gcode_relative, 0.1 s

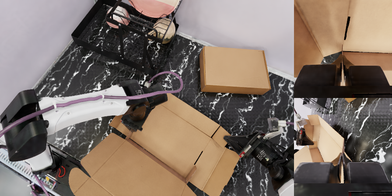R 368 -227 74, 45 79 -41, 39 -59 -71, 1. L 248 95 54, -1 0 -100, -5 -100 0, 1. Camera 146 -20 750, 31 17 -94, 45 -89 -1

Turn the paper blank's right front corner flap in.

T1 G91 G1 X0.2 Y2.4 Z-1.0 A-3.2 B0.1 C-2.0 S0.0
T2 G91 G1 X-0.1 Y-0.5 Z-0.7 A0.1 B0.7 C-0.1 S0.0
